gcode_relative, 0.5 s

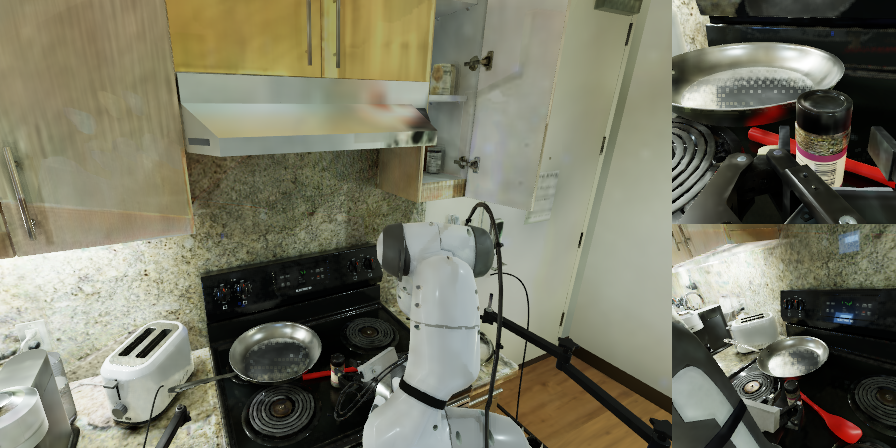R 504 -35 134, 92 36 -17, 36 -93 -2, 62. Camera -326 309 903, 89 -34 -31, -36 -93 0

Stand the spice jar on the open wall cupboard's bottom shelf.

G91 G1 X14.6 Y5.4 Z0.3 A0.1 B-0.2 C-0.2 S22.2
